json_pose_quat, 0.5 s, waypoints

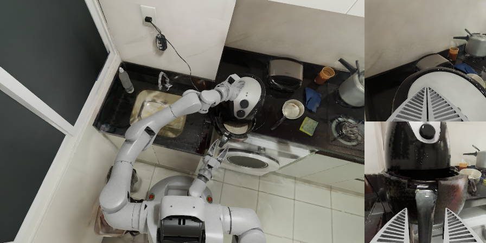R 402 -230 67, 86 -49 -17, -49 -87 0, 61. L 664 -301 333, 61 -65 -45, -73 -68 0, 0. Camera 16 9 1289, 40 0 -92, 4 -100 1
{"right": {"position": [0.402, -0.230, 0.067], "rotation": [0.165, 0.738, -0.196, 0.624], "gripper": 0.061}, "left": {"position": [0.664, -0.301, 0.333], "rotation": [0.209, 0.781, -0.340, 0.480], "gripper": 0.000}}

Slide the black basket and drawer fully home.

{"right": {"position": [0.413, -0.235, 0.065], "gripper": 0.021}, "left": {"position": [0.663, -0.300, 0.328], "rotation": [0.207, 0.783, -0.341, 0.476]}}
